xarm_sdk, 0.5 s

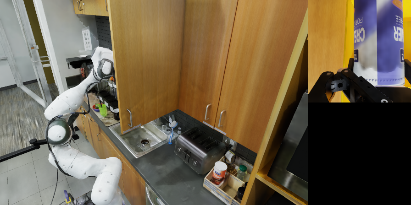R 455 272 734, 87 -25 -43, 26 96 -2, 76. Camera -208 -630 1096, 55 69 -46, 78 -62 0
arm.set_servo_cartesian([455.3, 272.4, 733.8, -177.6, 64.8, 166.9])
arm.set_gripper_position(746)

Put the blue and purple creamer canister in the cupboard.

arm.set_servo_cartesian([531.4, 277.6, 723.2, -180.0, 64.9, 164.4])
arm.set_gripper_position(353)
